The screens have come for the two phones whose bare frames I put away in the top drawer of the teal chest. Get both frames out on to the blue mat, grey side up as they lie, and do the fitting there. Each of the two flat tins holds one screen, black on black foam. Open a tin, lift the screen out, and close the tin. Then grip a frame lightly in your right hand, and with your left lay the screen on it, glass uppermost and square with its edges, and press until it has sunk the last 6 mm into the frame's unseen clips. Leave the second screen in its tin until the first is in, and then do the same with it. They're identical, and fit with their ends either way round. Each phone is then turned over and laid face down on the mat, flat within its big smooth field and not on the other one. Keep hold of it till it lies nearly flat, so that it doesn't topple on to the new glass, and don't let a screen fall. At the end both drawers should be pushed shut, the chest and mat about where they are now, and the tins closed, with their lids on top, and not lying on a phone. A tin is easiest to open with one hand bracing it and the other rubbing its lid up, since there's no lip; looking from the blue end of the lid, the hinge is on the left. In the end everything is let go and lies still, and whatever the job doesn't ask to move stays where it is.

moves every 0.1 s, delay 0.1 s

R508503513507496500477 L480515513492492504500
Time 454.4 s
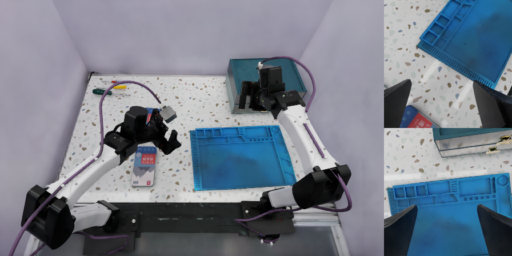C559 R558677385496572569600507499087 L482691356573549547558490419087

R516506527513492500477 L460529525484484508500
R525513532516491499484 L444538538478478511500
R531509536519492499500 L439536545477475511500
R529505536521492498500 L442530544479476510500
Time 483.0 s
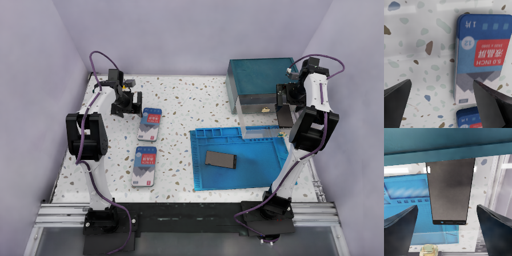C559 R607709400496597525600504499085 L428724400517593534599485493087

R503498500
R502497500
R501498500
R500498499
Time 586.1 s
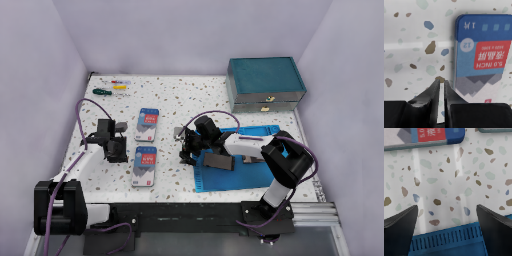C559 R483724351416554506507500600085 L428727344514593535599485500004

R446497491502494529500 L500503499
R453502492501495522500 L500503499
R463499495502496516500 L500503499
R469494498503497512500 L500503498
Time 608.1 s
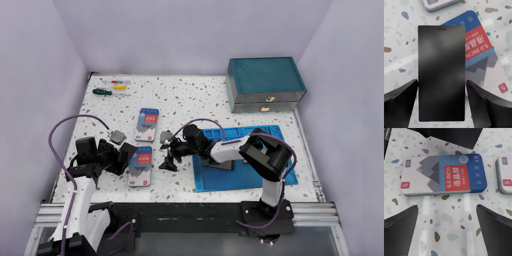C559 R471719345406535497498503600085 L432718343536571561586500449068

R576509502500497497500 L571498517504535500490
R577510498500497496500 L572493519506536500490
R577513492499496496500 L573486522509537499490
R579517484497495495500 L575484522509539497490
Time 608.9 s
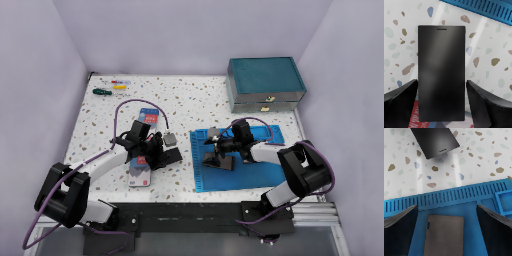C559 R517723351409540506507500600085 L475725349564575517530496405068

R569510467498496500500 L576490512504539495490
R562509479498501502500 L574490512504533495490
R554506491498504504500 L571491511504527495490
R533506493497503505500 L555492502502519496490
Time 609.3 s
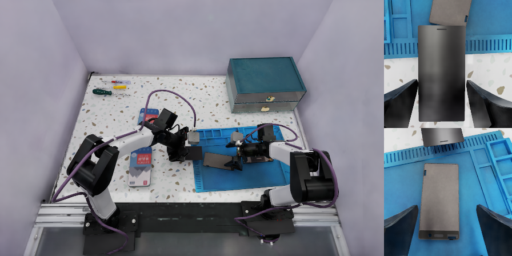C559 R540726352411544515515497599085 L498725355568574498499498400068

R517509487495501506500 L540494495501513496490
R502507480495499507500 L524494490500509497490
R497504481495499507500 L518494491499507497490
R496502482494499507500 L515491494500506497490
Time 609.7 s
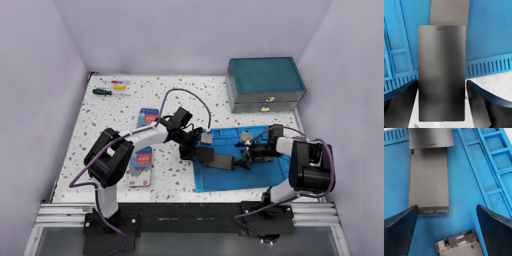C559 R546729353412545517517496598085 L506727355567574493491499400068

R495501481494500507500 L513490496500505497490
R494500481494500507500 L510489495500505497490
R494499482494500507500 L509489496500504497490
R494498482494500507500 L509490496500504497490
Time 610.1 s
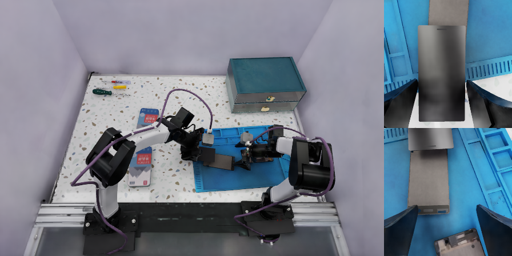C559 R546730353412545517517497598085 L507727355567574492490499400068

R495498483494500507500 L509490496500504497490
R495498484495500506500 L508491496500504497490
R496498488496499505500 L506494496500503498490
R497498493498499503500 L502497497
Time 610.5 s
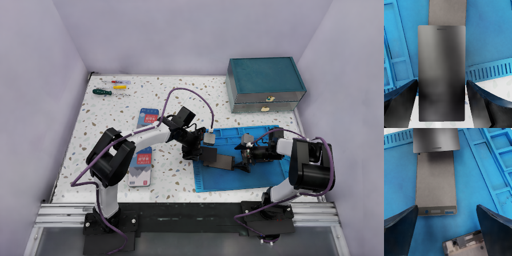C559 R545730349410541515517502598085 L510725354569572491487499401068

R499498497
hold
hold
L500499502
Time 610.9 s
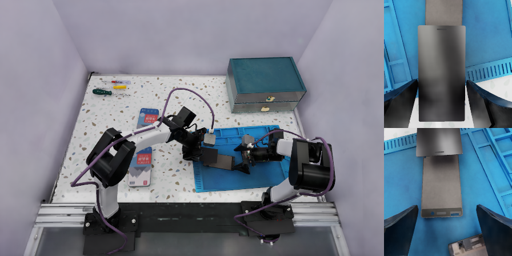C559 R545729348409539514517502599085 L510725353569572489486498401068

R501500502 L500499502
R501500502
R501500502
R501500502
R501500502
R501500502
R501500502
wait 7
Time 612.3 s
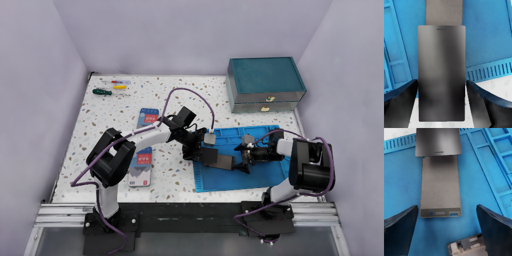C559 R545729349409539515517502599085 L510724354569572490486499401068

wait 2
R500503499 L508502499
R499505498 L515504498500501500490
R499507497 L522506497
R499508495 L526510496
R499508495 L517512496
R498509493 L514512497
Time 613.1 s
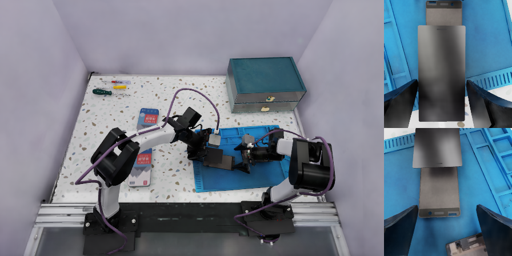C559 R545729349409539515517501599085 L517725352570571488483500402068

R498509492 L512510499499498501490
R498510491 L514509500
R498509492 L512509499
R498509492 L510509499
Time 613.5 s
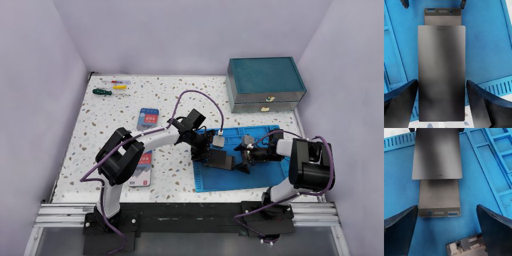C559 R545730349409539515517501599085 L520726352570570487482500402068

R498508492498500501500 L509508499
R498508492 L510508500
R498508492 L511509499500498502490
R498508492 L511509499
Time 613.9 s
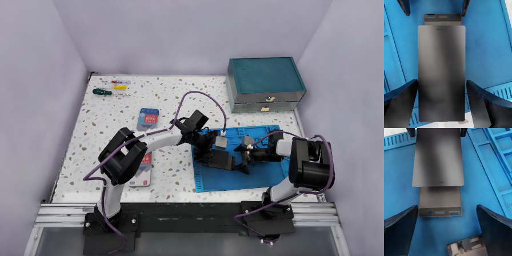C559 R545731348409539515517501599085 L523727352570570487482500402068

R498507492 L508509499
R498506493 L505508500
R498505493 L502507500
R498504494 L502507501
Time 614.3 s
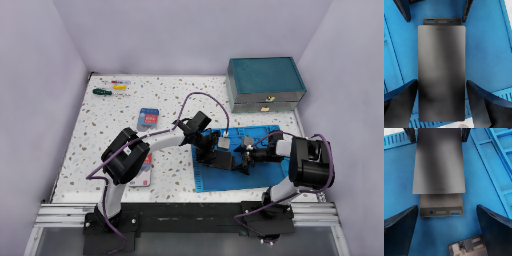C559 R545732348409539515517501599085 L524727351570570487482500402068

R498505493 L502507501
R498504494 L501506500
R499502497 L501504499
hold
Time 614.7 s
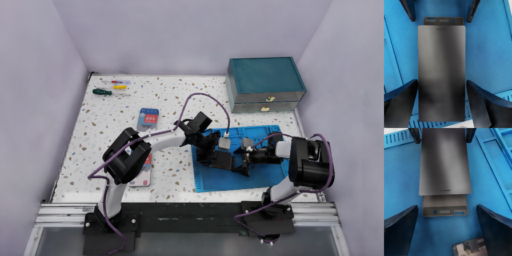C559 R545733346409539514517502599085 L525729352569571488484499401068

hold
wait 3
R499500500
R499502499500499500500
R499503498
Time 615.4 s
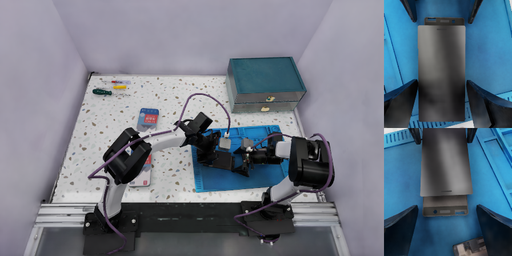C559 R545733347409539514517502599085 L525729352569571489484500401068

R499504498499498500500
R500504498
R500504498
hold
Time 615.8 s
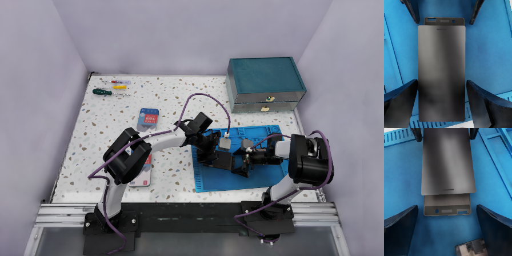C559 R544735346409539513516504599085 L525729352569571489484500401068

hold
hold
hold
L503500500
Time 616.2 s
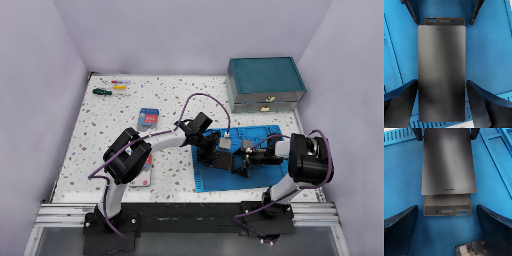C559 R544735346409539513515503599085 L525729352569571489484500401068

L507500501500501500490
L507500501
L509500501
L509500500
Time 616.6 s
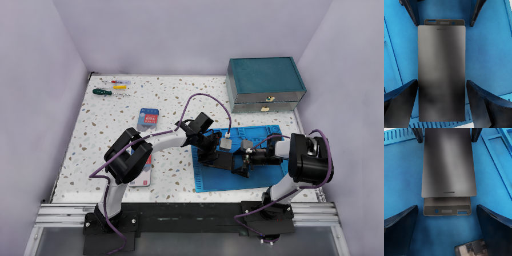C559 R544735346409539513515503599085 L526729352569571488484500401068

L509499501
L510500500
L510501499
L509502499
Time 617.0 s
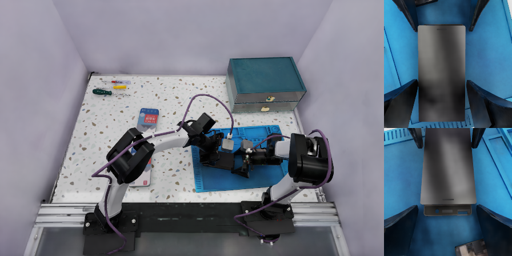C559 R544735346409539513515503599085 L528730351569571487483499402068

L507501501
L505499503
L504497505
L504497506
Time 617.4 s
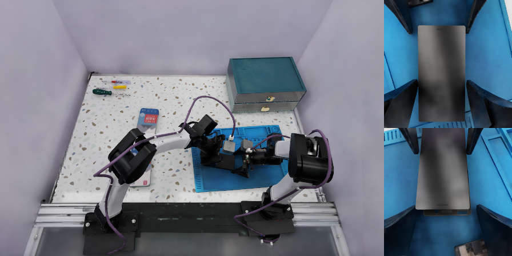C559 R544735346409539513515503599085 L529731350568572487483498402068

L504497506
L504497505
L502499503
hold
hold
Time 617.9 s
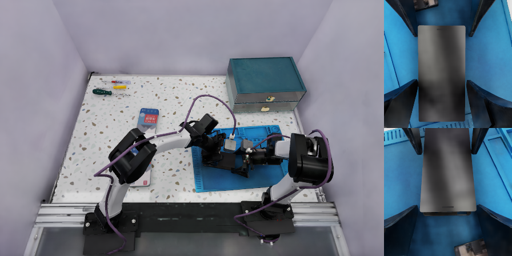C559 R544735346409539513515503599085 L530730351569571488484500401068

hold
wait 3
R500500500500499500480 L500502500
R500500500500499500480 L499504500
R500500500500499500486 L499507500
